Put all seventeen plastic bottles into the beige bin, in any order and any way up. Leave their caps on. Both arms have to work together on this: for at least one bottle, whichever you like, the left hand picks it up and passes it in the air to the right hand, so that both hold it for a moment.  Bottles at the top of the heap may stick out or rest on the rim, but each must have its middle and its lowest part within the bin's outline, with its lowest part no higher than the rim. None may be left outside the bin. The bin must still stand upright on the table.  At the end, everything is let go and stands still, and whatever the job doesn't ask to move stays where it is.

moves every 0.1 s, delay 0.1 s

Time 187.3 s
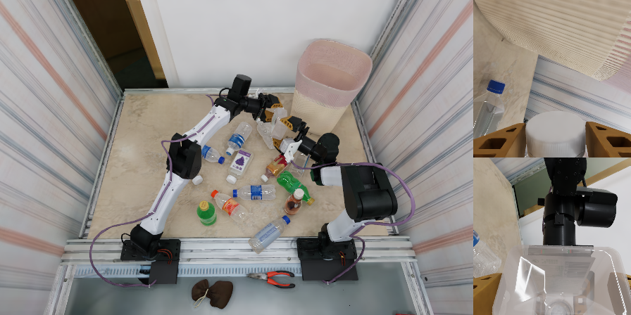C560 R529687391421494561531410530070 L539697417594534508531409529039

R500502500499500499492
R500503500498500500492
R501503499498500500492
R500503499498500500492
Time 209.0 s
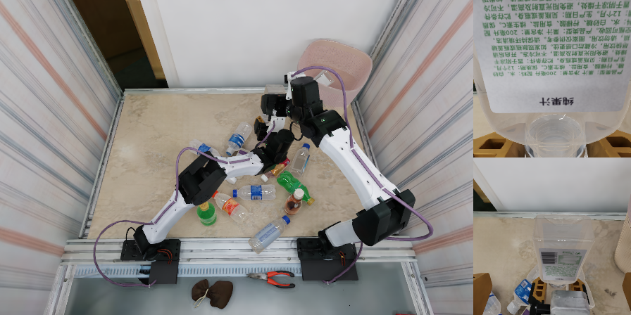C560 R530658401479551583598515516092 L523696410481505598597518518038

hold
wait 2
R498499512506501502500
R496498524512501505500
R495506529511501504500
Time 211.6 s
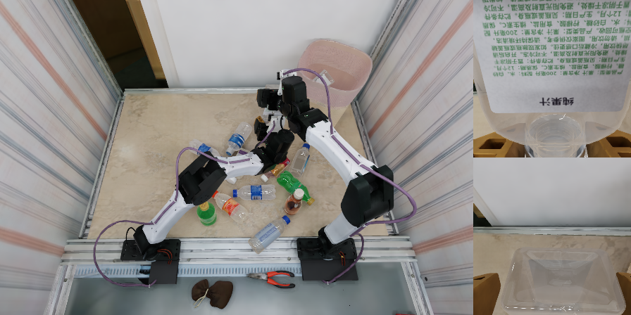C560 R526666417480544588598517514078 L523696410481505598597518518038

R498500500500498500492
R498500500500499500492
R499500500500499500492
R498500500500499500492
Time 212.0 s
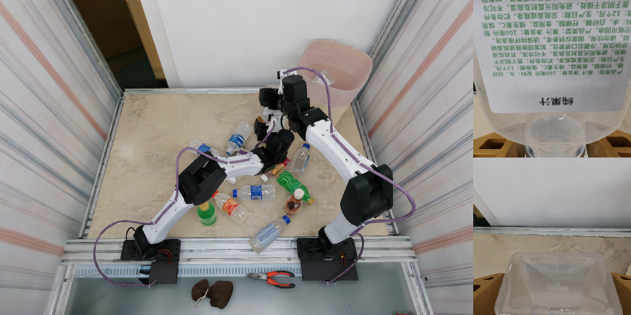C560 R527666417479544588598516515064 L523696410481505598597518518038

R497500499500499500492
R497500500500499500492
R498500500500499500495
R499500500500499500506
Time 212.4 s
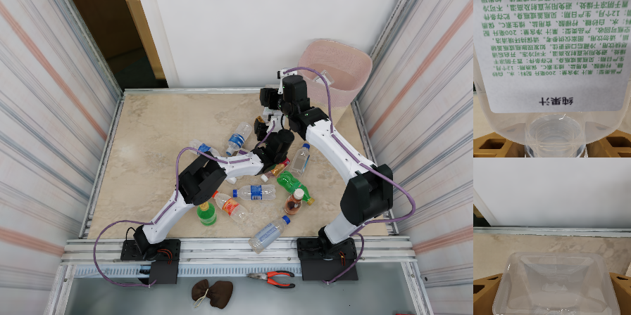C560 R526666417479544588598516515062 L523696410481505598597518518038

hold
hold
hold
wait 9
L500500500500500500526
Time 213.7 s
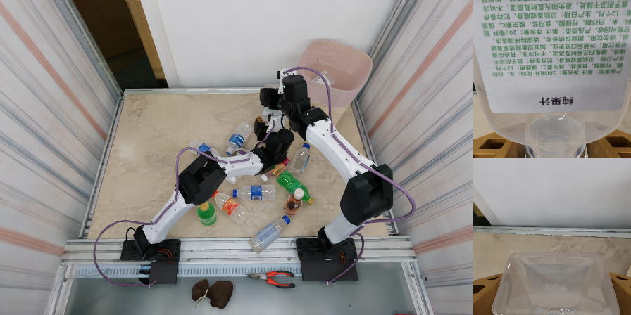C560 R526666417479544587597516516062 L523696410481505598597518518038

L500500499500500500526
L500500499500500500515
R502500500 L501500498
R502500500 L501499483500499501500
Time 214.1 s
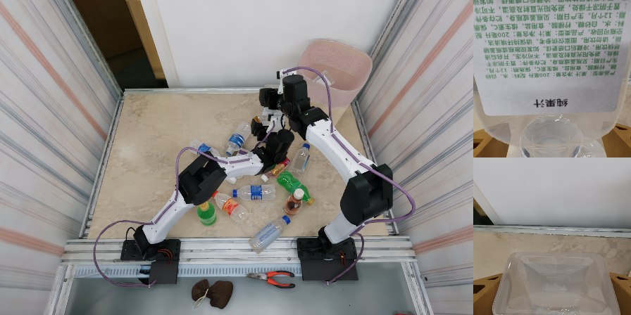C560 R526666417477544587597516517062 L523696410481505598597518518063

R503500501 L502499468499498502500
R503500501 L502496469
R506498500499502501500 L492487467499497499500
R508496500497502501500 L478482468498497497500
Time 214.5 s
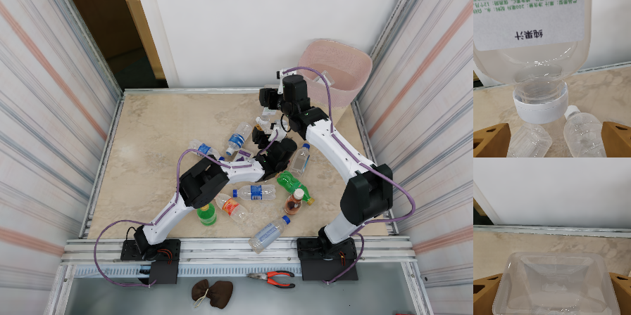C560 R526666417477544587597516517062 L525701403483507598596525515063

R509494499496501502500 L468484468496495497500
R512489501496502502500 L463484472495495495500
R515488501495502503500 L461489475494496494500
R515489501495502504500 L456495477493497494500
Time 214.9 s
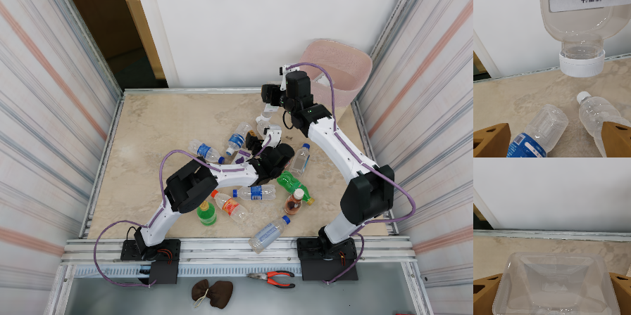C560 R528662418478542588597517516062 L517698394481513597596525515063

R515488502494502505500 L455495481493497494500
R516489502493502505500 L456494484492498493500
R516487502493503505500 L456493485491498492500
R511495500493502504500 L466495491493497494500
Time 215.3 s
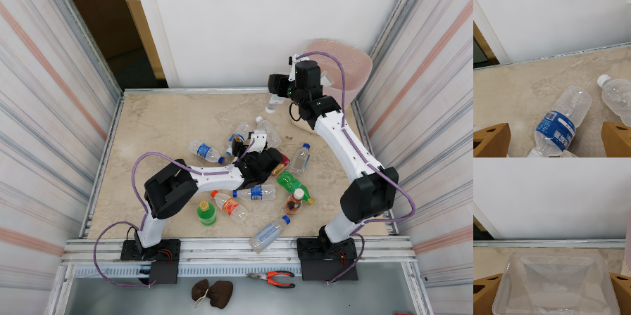C560 R533654421479541589597521513062 L504697386481521596596523514063

R512496500494502504500 L465495493493497494500
R514495502493502504500 L462498491492497495500
R518488504494503505500 L454498488490497495500
R514491502495502505500 L464494492493497495500
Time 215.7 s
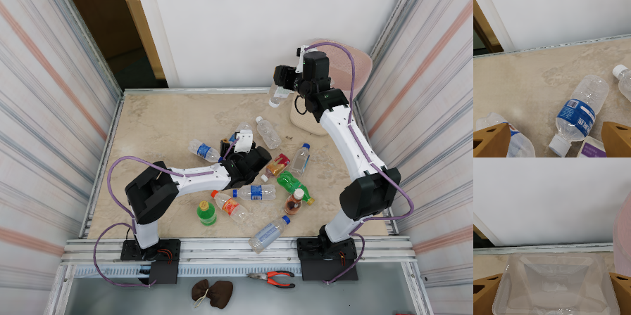C560 R538647423481540589597524510062 L493696383481529594597519514063

R514489502497503505500 L465493491493497495500
R514487504498503505500 L463497489492497496500
R518479508500504506500 L454498486490497496500
R514485506500504505500 L464496490492497496500
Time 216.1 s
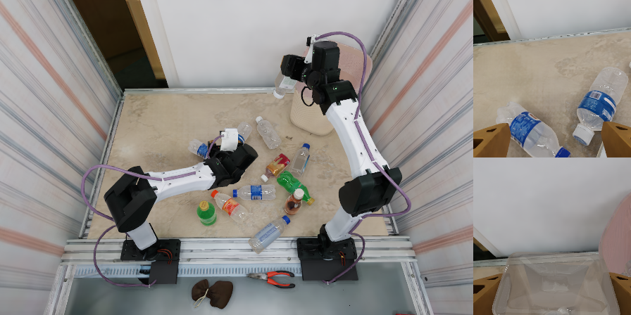C560 R543639426483537591596528507062 L482694380480537591598516514063

R507497501498502503500 L465495489492497496500
R501508498495500502500 L464498488491497496500
R500511498495500502500 L455500485489496496500
R499510498495500502500 L464499488492496497500
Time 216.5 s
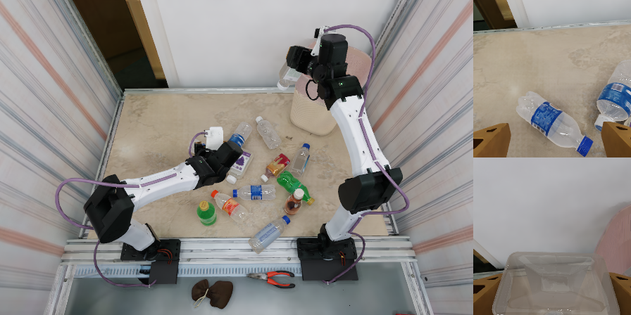C560 R546634427484534593595530505062 L471692377480544587598513516063

R499510499495500501500 L465498487492497497500
R499509499496499501500 L464501485490498497500
R499506499497499501500 L455501483488497496500
R499502499 L466499486491498497500
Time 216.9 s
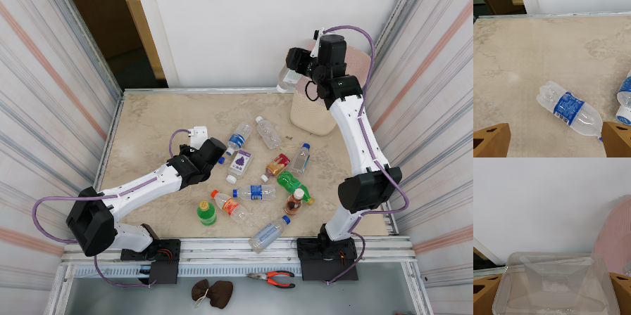C560 R546637427484537592595531504062 L460690374479552583598510518063

L468500485491499498500
R501498500 L467503483489499498500
R501498500 L458502481488498498500
R501498500 L455498479488499497500
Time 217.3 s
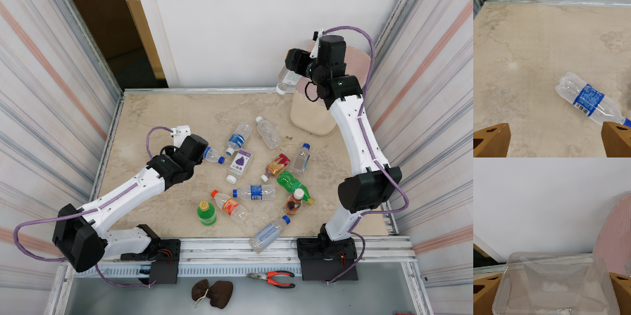C560 R545638426483538591595532504062 L447688370479559578597505522063

R501498500 L457499477487500497500
R501498500 L460502476486501497500
R501498500 L462503475486502497500
R501498500 L464501475487502496500
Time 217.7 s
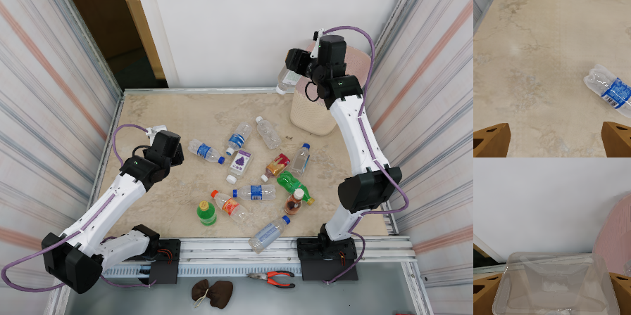C560 R546638427483538591595532504062 L433686365478566572596503526063

R500498500 L466497475488503495500
R500498500 L468494476489503494500
R500498500 L469491477490503494500
L473488480492504494500
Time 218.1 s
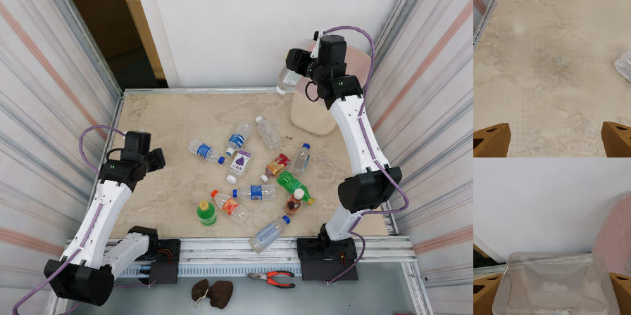C560 R546638427483538591595532504062 L419687358478576562595502532063

L487490486495506495500
L491489490497506497500
L491488493499505499500
L487485495
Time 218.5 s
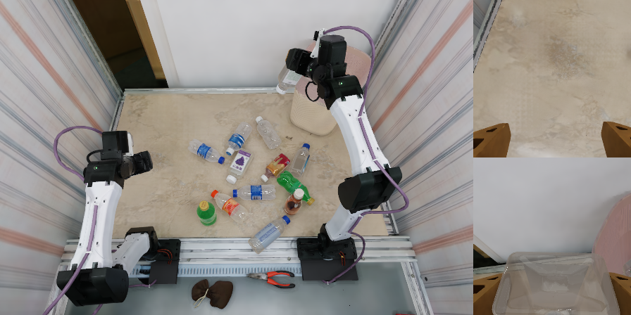C560 R546637427483538591595532504062 L411687354481581556595500532063

L487485497501502501500
L491486499
L493487500502502500500
L493488500
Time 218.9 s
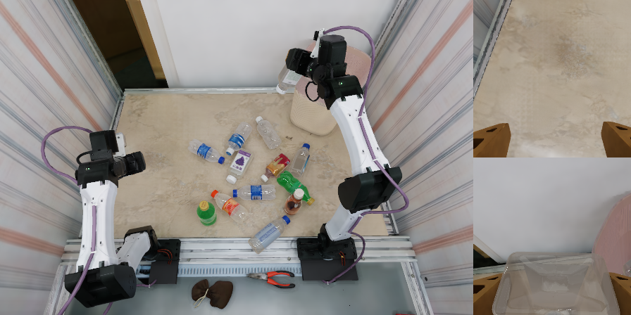C560 R546637427483538591595532504062 L406685352480581555594501533063

L493488500
L493488500501501500500
L493488501
L496490502
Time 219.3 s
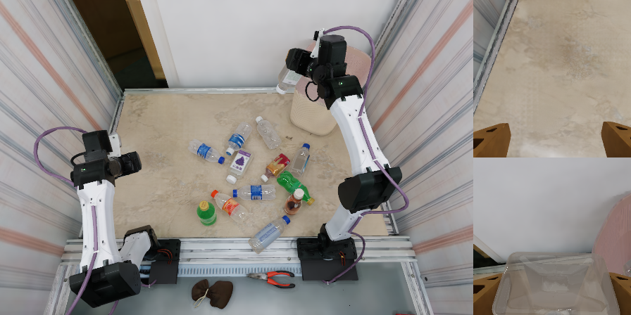C560 R546637427483538591595532504062 L404684351479581555594501534063

L498491502
L500491502
L500491502
L500491503
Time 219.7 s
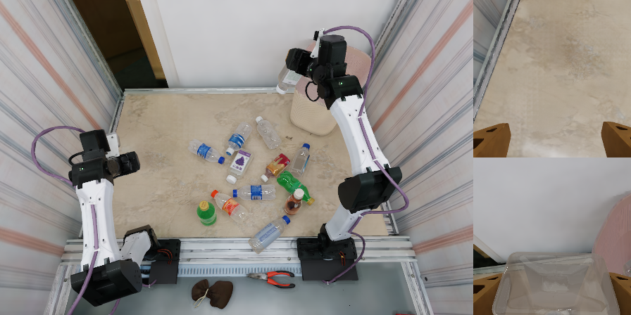C560 R546637427483538591595532504062 L403684351479581554594502534063

L500491503
L500493502
L500496501
hold
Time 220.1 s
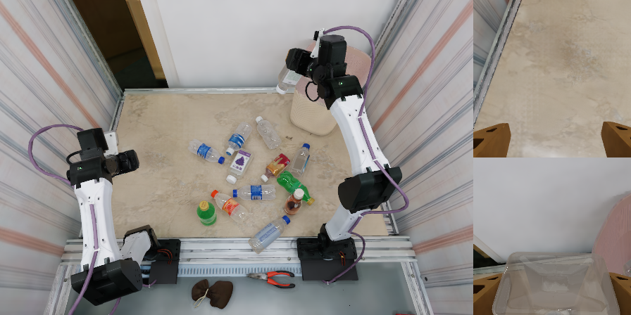C560 R546637427483538591595532504062 L403682352480581556594501533063

hold
hold
hold
R508496504499500503500
R517492507497500506500
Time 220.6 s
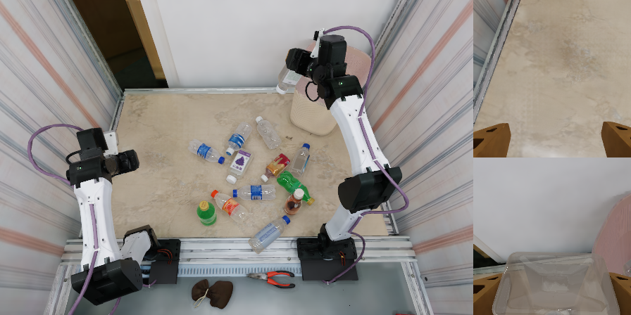C560 R546637427483537591595532504062 L403682352480581556595501532063

R531484514497502509500
R538486517495504511500
R536494517494504511500
R532502516494503510500
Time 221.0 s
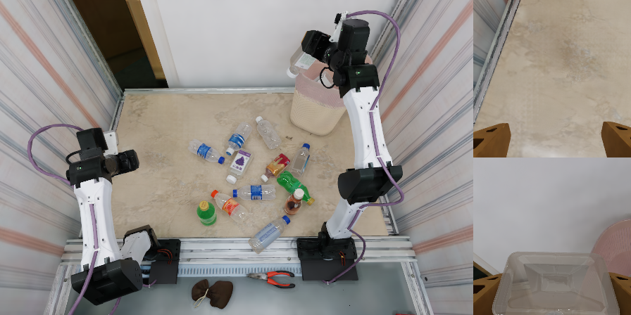C560 R558624432485529594592540502062 L403682352480581556595501533063

R528506516494502509500
R519510513494501506500
R521516516494502505500
R524522518493503503500
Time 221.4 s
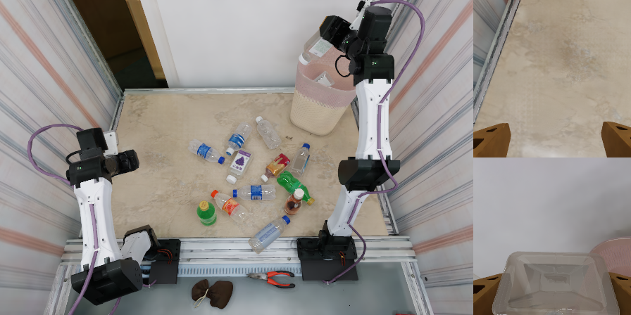C560 R569618437488526596589546499062 L403682352480581556595501533063

R532524523494505503500
R527526519494504502500
R521537519491503502500
R516543520490502502500
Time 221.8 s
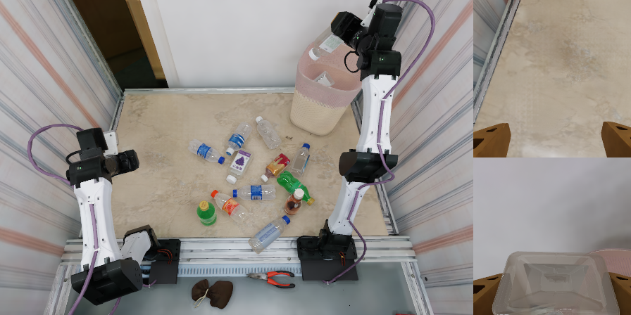C560 R580620443494525597588547493062 L403682352480581556595501533063

R516549524489503501500
R513543520490502501500
R511543518490503501500
R509544516490503500500
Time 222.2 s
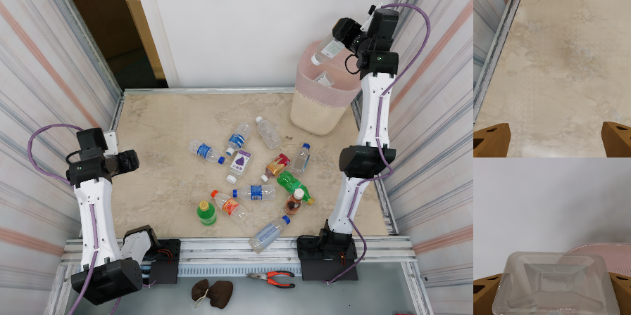C560 R584630449495531595587547489062 L403682352480581556595501533063

R510549518488504499500
R509547516489504499500
R509556516486505499500
R509560512484505499500
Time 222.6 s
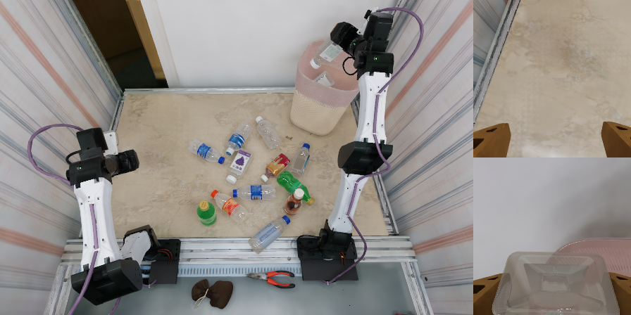C560 R585637453496535593587547486062 L403682352480581556595501533063

R509566512482505499500
R508564511482505499500
R507567508481505499500
R505564504481505499500
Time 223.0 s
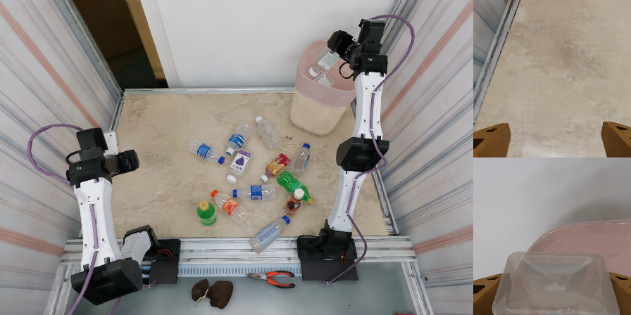C560 R587650457498545589586546479062 L403682352480581556595501533063

R505563501481505499500
R504556501483504499500
R504560499482504500500
R502561498481504501500
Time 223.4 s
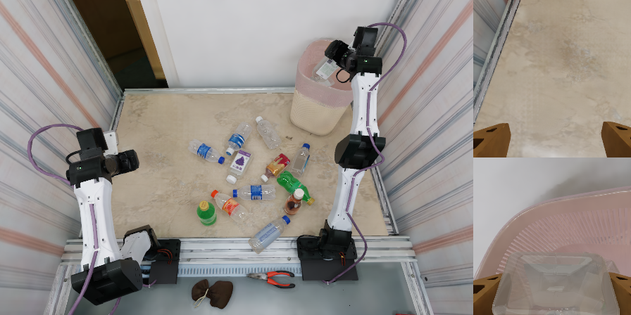C560 R589662458501555584586543472062 L403682352480581556595501533063

R501556496482504501500
R500560496481505502500
R498564493480505503500
R497561493481505503500
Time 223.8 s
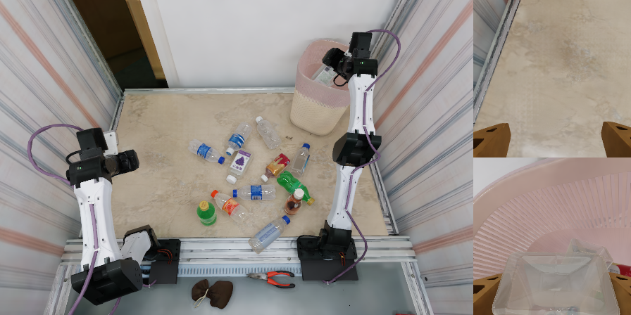C560 R589673459501563578584541466062 L403682352480581556595501533063

R496558492482504503500
R495556493484504503500
R495552494485504502500
R495542494488503501524
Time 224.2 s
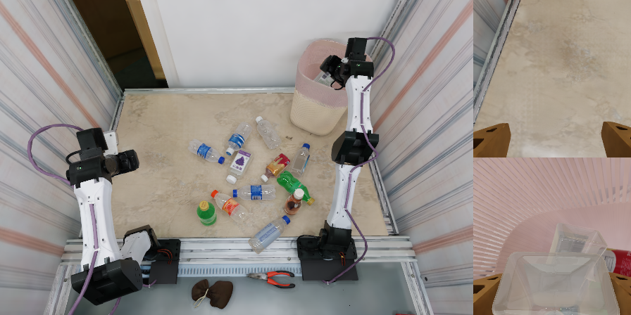C560 R590684458501570571582540459062 L403682352480581556595501533063

R495526495492502500524
R496523494492502500514
R496519494493502499500
R497507495497501498500
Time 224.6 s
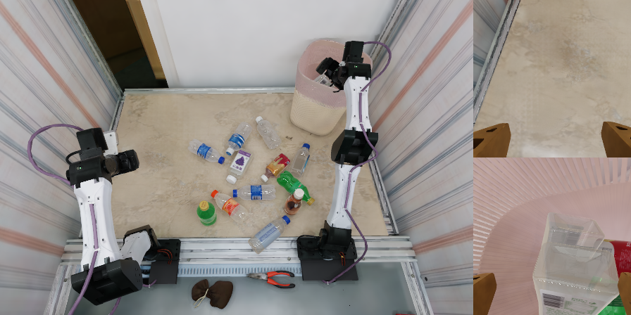C560 R589688458501573569581540457085 L403682352480581556595501533063

R498495495500501498500
R492479495503501495500
R486455496508501492500
R475434497514500490500
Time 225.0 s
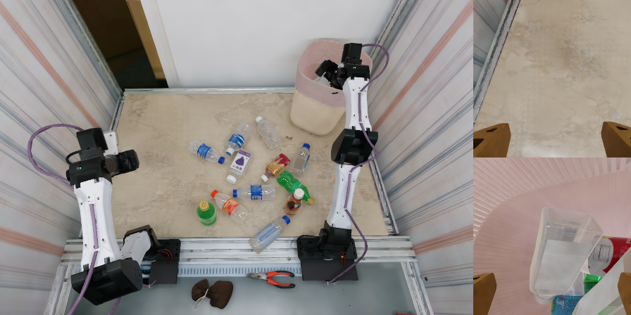C560 R589690458501574567581539456085 L403682352480581556595501533063

R466420497518499489500
R461417492518498489507
R462420489517498490507
R466427483515497490500
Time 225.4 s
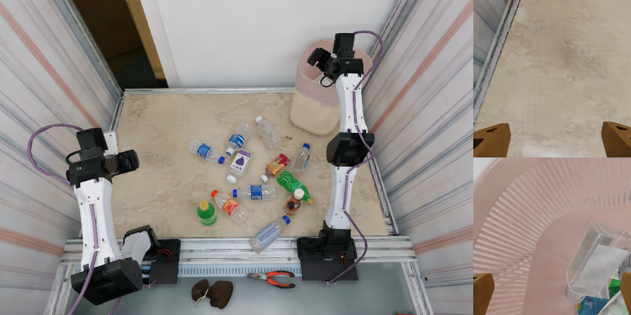C560 R577672458503563578585539465090 L403682352480581556595501533063

R469434477512497489500
R476443463506495487500
R482449454502492484500
R498467448496492481500
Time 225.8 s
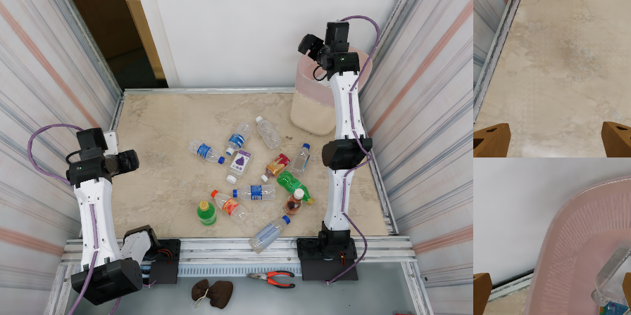C560 R566651453502551586590537476092 L403682352480581556595501533063

R512485446490493479500
R516502454487495481500
R517508457486495481500
R520513459485496482500
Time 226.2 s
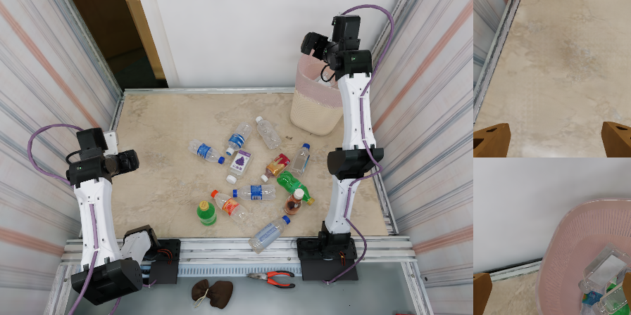C560 R566640440502550586596524485092 L403682352480581556595501533063

R521513459485497482500
R517508464488498485500
R518499460490497483500
R521492456492496481500
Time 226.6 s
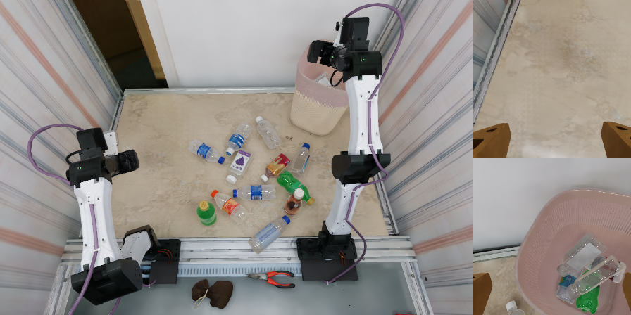C560 R570640432505556583599510488092 L403682352480581556595501533063

R519496463492497484500
R514500472493498488500
R508508482493500492500
R505512488493500494500
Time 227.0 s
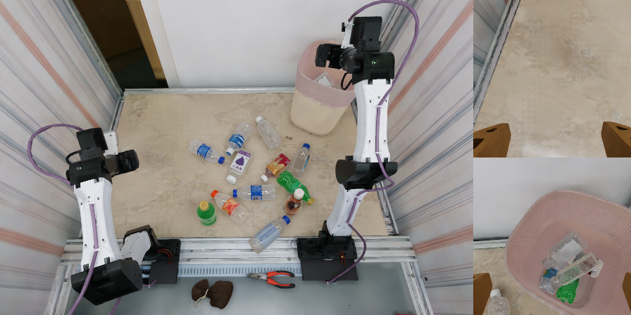C560 R574636425508556583600499491092 L403682352480581556595501533063

R505512488493501496500
R505511488493501496500
R504508489495502497500
R503505492497501498500
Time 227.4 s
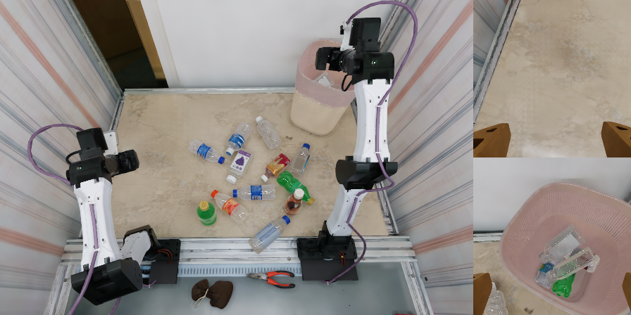C560 R575638423509559580600496492092 L403682352480581556595501533063

R502501495
R500498498
hold
hold
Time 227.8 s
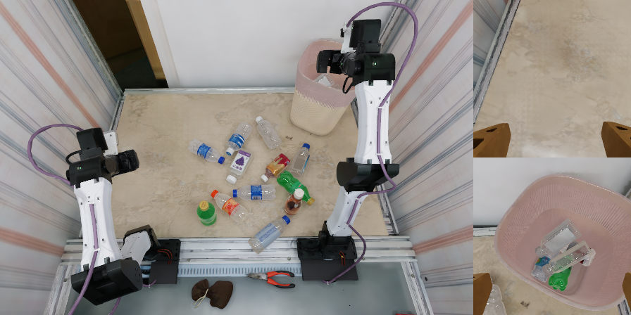C560 R575639421511560579599494491092 L403682352480581556595501533063

hold
R497501502499499500500
R492505502498497498500
R484511504496492495500
R475521506493487491500
R462532507490481488500
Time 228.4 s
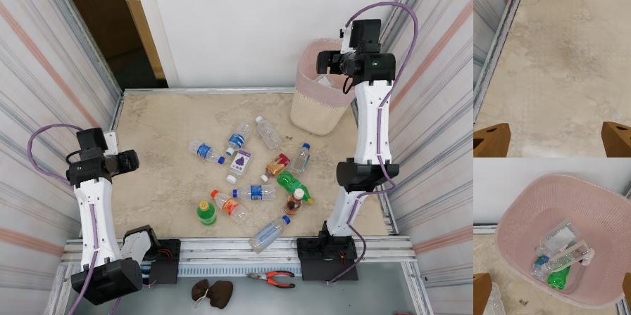C560 R574639421510561579599491494092 L403682352480581556595501533063

R452543507487476484500
R446553506484471481500
R441558503484467479500
R436565500482463477500
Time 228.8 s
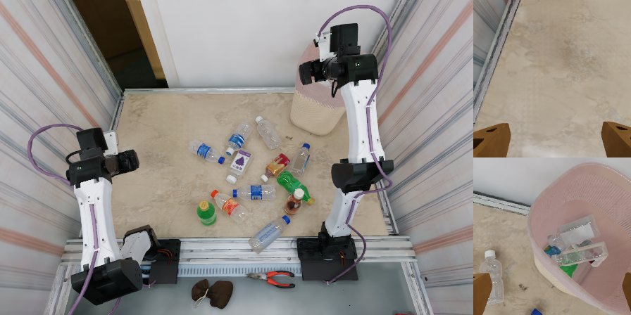C560 R558648419501567574594474523092 L403682352480581556595501533063

R431573495481458475500
R427573490482454474500
R427576481482451473500
R426576473482449474500
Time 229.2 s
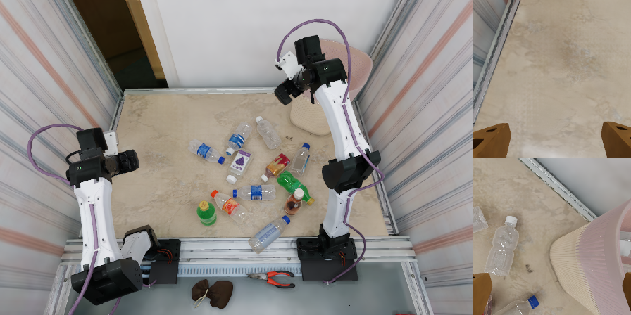C560 R540664415493577563571460558092 L403682352480581556595501533063

R428577465482447474500
R431577458482445475500
R436576452481444476500
R441574447481444477500
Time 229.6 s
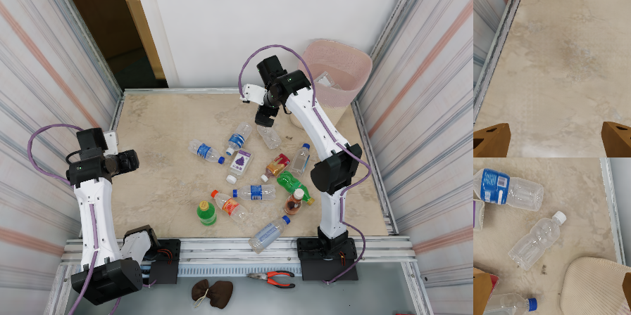C560 R519682403487588547521457588092 L403682352480581556595501533063

R447571443482445478500
R455569438482447480500
R462565437482449481500
R468560439482452483500
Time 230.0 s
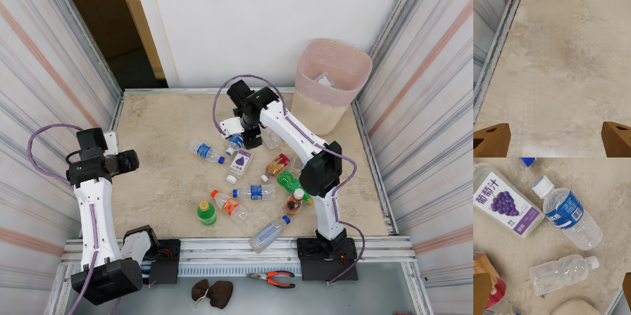C560 R503698386486595529463468587092 L403682352480581556595501533063

R475556442482456484500
R482552444482460485500
R488547448483465486500
R493541454484471488500
